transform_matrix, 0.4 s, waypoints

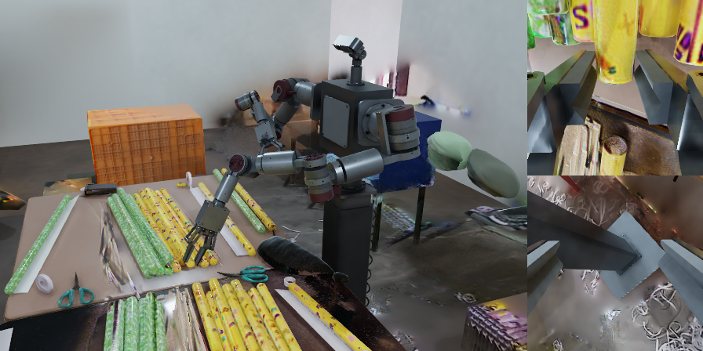R 159 -312 127, -6 61 -79, 70 -54 -46, 69. L 674 269 47, 48 5 -87, -87 -8 -49, 28. Camera 936 1678 855, -32 -88 -34, -94 34 0
right matrix: 0.713 0.699 -0.055 0.159 0.580 -0.544 0.607 -0.312 0.394 -0.465 -0.793 0.127; gripper: 0.069
left matrix: 0.094 -0.870 0.485 0.674 -0.996 -0.078 0.052 0.269 -0.007 -0.488 -0.873 0.047; gripper: 0.028

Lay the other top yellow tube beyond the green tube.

right matrix: 0.715 0.696 -0.063 0.159 0.579 -0.539 0.612 -0.312 0.393 -0.474 -0.788 0.127; gripper: 0.070
left matrix: 0.090 -0.874 0.478 0.675 -0.996 -0.075 0.050 0.269 -0.008 -0.480 -0.877 0.046; gripper: 0.000
